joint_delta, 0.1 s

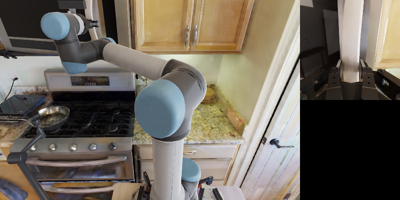R joints -127 -87 81 -164 -146 9, 398 410 715, 99 -7 -10, -7 -100 0, 32. Camera -446 150 820, 86 -1 -52, -1 -100 0

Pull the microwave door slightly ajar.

R500500500500500500528
